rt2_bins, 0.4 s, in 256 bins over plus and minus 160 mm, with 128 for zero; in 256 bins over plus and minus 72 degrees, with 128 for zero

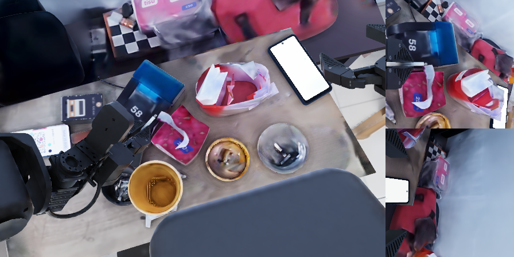R 369 -335 181, 77 24 -59, 27 -96 -4, 108. L 321 84 120, 40 -42 -82, -84 -53 -13, 6. Camera 126 32 862, 22 -7 -97, -28 -96 0

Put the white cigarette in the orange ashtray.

0 128 128 128 128 128 128 0 96 62 132 139 135 79 245
